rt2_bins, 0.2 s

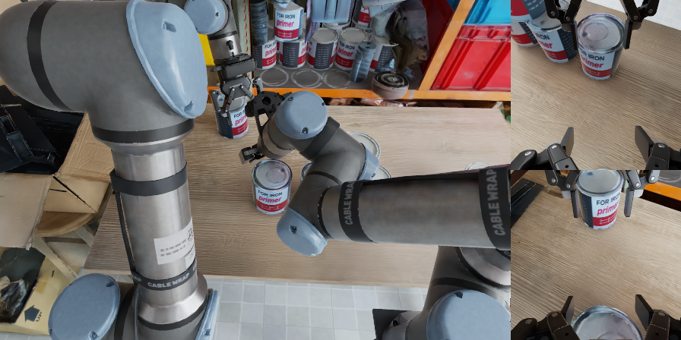R 405 33 134, 44 23 -87, 45 -89 0, 76. L 522 93 135, -45 -23 -87, -45 89 0, 76. Camera -109 4 754, 60 6 -80, 6 -100 -3

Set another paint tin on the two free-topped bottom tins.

0 138 130 128 128 128 137 34 135 134 128 128 128 137 33
